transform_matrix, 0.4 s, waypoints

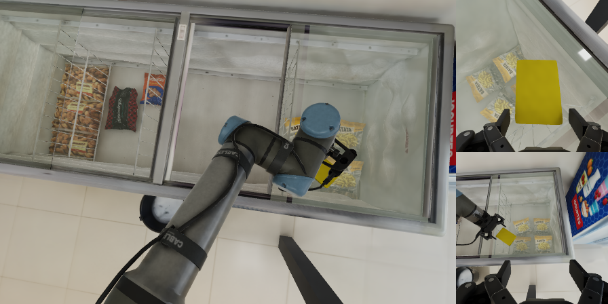R 371 -369 419, 47 1 -88, -2 -100 -2, 87. L 542 -153 27, -22 -31 -93, -82 57 0, 88. Camera 479 84 741, 9 8 -99, 13 -99 -7
right matrix: 0.881 -0.020 0.472 0.371 -0.027 -1.000 0.008 -0.369 0.472 -0.020 -0.882 0.419; gripper: 0.087
left matrix: -0.530 -0.819 -0.220 0.542 -0.759 0.574 -0.306 -0.153 0.377 0.005 -0.926 0.027; gripper: 0.088

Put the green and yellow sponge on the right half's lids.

right gripper: 0.088
left matrix: -0.531 -0.819 -0.218 0.513 -0.758 0.574 -0.308 -0.125 0.377 0.002 -0.926 0.115
